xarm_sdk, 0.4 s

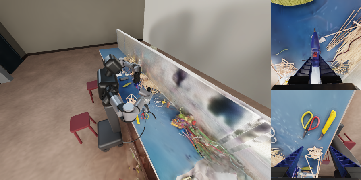R 273 -254 130, -5 17 -98, -97 -25 0, 95. L 381 179 92, 0 0 -100, 94 33 0, 21. Camera 28 -843 993, 22 70 -68, 95 -31 0
right.set_servo_cartesian([273.3, -254.4, 129.8, 179.8, 10.0, -75.3])
right.set_gripper_position(781)
left.set_servo_cartesian([381.0, 178.5, 92.2, -179.9, -0.2, 109.3])
left.set_gripper_position(174)

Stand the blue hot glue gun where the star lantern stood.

right.set_servo_cartesian([273.3, -254.4, 129.7, 179.8, 9.9, -75.2])
right.set_gripper_position(787)
left.set_servo_cartesian([385.7, 197.4, 96.1, -180.1, -0.1, 105.3])
left.set_gripper_position(0)
